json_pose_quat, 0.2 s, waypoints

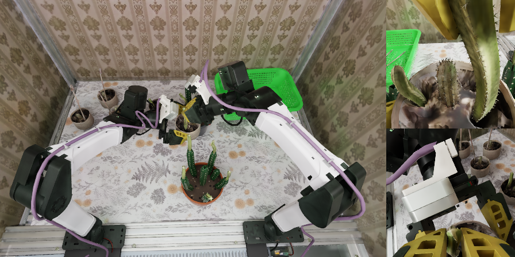R 302 -11 313, 19 83 -52, 92 -33 -20, 11. L 308 -11 234, -1 -97 -24, -100 1 -1, 83. Camera -91 -12 840, 54 -3 -84, -3 -100 2
{"right": {"position": [0.302, -0.011, 0.313], "rotation": [0.349, -0.741, -0.460, -0.342], "gripper": 0.011}, "left": {"position": [0.308, -0.011, 0.234], "rotation": [0.436, 0.552, -0.563, 0.434], "gripper": 0.083}}

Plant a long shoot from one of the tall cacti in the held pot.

{"right": {"position": [0.304, -0.012, 0.300], "rotation": [0.348, -0.752, -0.455, -0.327], "gripper": 0.006}, "left": {"gripper": 0.072}}
